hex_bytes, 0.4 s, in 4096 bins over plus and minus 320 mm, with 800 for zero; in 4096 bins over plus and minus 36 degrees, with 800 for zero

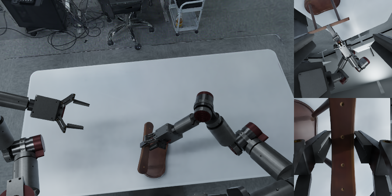R -23 1022 221, -60 79 -15, -80 -58 14, 36. L -263 836 302, 82 57 -1, 24 -32 92, 82. Camera 1239, -2 91 42, 100 2 0

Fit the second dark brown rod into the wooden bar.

7CD7D681A7EE7DE803FFF80080080080080080000B
